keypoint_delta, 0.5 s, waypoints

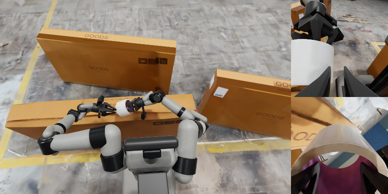R -128 1034 541, -86 50 -5, -33 -63 -70, 57. L -199 989 491, 97 24 -7, -4 -15 -99, 19. Camera 1924, 0 86 51, 100 1 0

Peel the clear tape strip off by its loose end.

R500500500511521523489479477 L520514503500497497500497506
